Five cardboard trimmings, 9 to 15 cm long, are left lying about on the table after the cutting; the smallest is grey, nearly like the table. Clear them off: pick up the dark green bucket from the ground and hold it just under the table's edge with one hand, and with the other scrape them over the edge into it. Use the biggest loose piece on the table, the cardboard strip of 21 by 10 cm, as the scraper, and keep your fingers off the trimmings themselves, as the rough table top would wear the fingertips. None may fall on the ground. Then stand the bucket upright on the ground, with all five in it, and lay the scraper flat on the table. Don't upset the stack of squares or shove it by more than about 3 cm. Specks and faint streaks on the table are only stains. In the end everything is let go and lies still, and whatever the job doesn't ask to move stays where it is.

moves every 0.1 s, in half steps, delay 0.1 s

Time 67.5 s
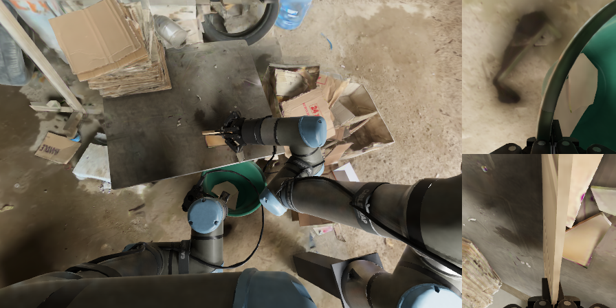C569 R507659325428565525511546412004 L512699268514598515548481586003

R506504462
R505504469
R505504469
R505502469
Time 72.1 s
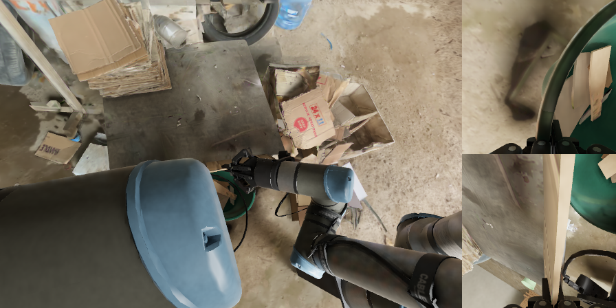C569 R512651294426561527513553416004 L498708267517598514561478576003

R519518511525486506497 L480518496499508498497
R518518509523488506497 L480516496499508498497
R518518509523488506497 L480516496500508500497
R518518509525486506497 L479516497500510500497
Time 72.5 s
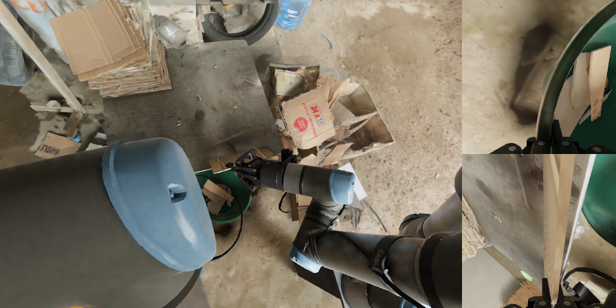C569 R515654295421554529517565426004 L495711266518597513564478573003

R516518510524488504497 L482516495500508500497
R515518508525488506497 L480516496500508500497
R516518510526486507497 L480518496502508499497
R517520507525486506497 L480516496502508499497
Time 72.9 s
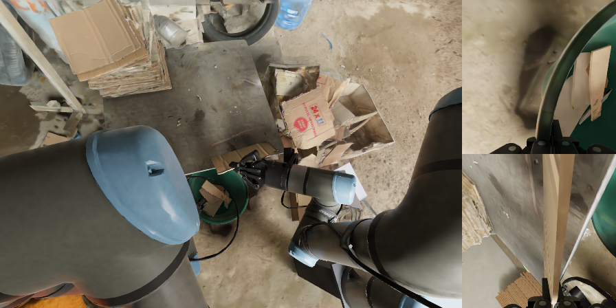C569 R518656297417547530520576438004 L491714266519597513568478570003

R515520508525486506497 L480516496502508499497
R512522507529486508497 L480516496500508500497
R512522507526488507497 L482516495499508498497
R509524505527494509497 L481516498499508498497
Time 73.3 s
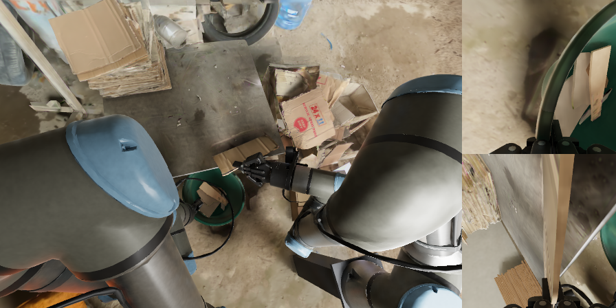C569 R521660299412538530521586454004 L487716266519597513571477566003

R509524505528498511497 L480518496499508498497
R507524505526498512497 L481518498500508500497
R506524504524498513497 L483518497502508499497
R504526503527498514497 L481520498502508499497
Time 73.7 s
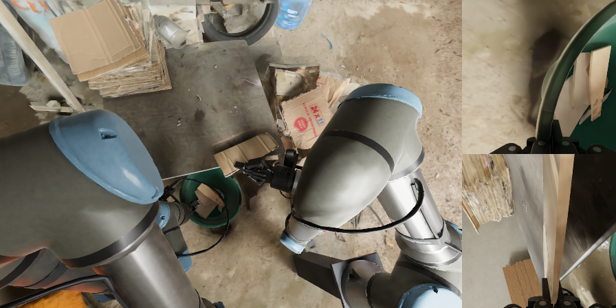C569 R522663299410527533516594469004 L484719265521597512574477563003

R503528501524500513497 L483518497502508499497
R503526501526500512497 L482518500500506500497
R500528500527500514497 L481520498500506500497
R500526500524500513497 L482518500
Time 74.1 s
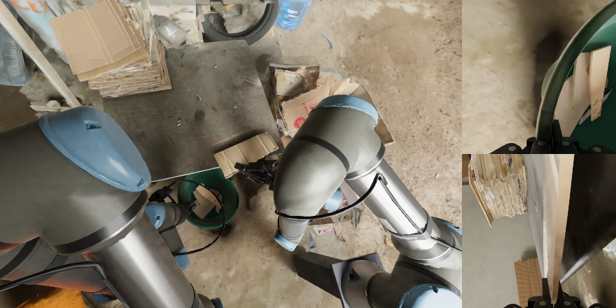C569 R523667300408513536508598484004 L480722265521597512577476559003

R500524500519500511497 L483520497500504500497
R502522499515500508497 L480520501
R502524499517500507497 L479524499502504499497
R502518499509500505514 L480522501
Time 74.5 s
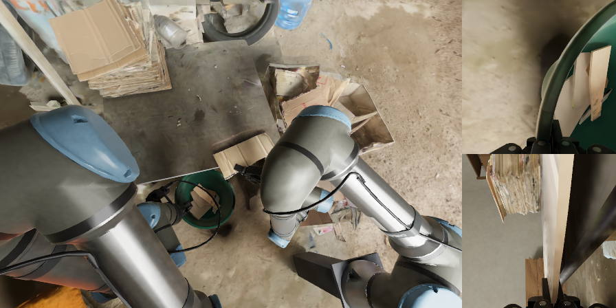C569 R522671300407502537501600497004 L476726265521597512578476557003

R500514500504500503508 L482524500502504499497
R500508500500500500519 L481524503503504501497
R502506499500500500508 L482526500
R502502499500500500510 L485520501
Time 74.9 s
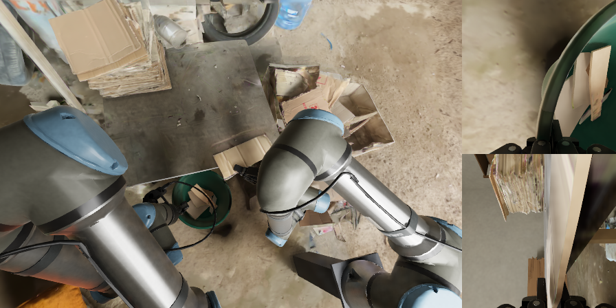C569 R522673300407500537500600500016 L473730266522597513580475555003

L488516499500502500497
R509502491500508500500 L487518502
R519502484500514500500 L485524501500504500497
R526504476499520498500 L481528503502504499497
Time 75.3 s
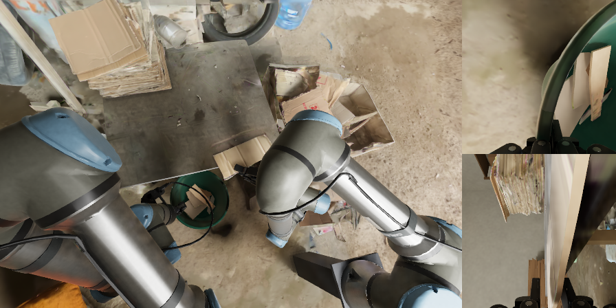C569 R523673299408500540499600500022 L470733266521597513580475554003

R525504479500520500500 L480526501
R518504482500516500500 L487520500502504499497
R519502484500516500500 L487520500
R522502482499516498500 L486522503500504500497
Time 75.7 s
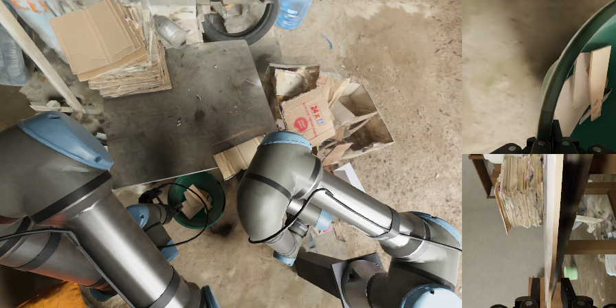C569 R527673296413499550499600500022 L467737267522597513582474552003

R524504477499520498500 L481528503500504500497
R519504484500514500500 L487522500
R509502491500508500478 L490524498
R504502498500502500478 L491526500502502499497
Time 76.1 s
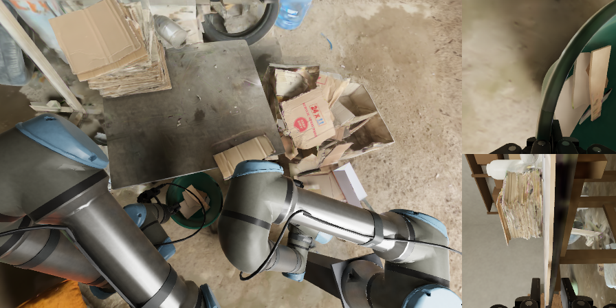C569 R531674292419500558499600499021 L464741267522597513583474550003

R502502499502500499479 L493524499
R502502499502500499494 L497522499
L500520500
R496500511 L502524499
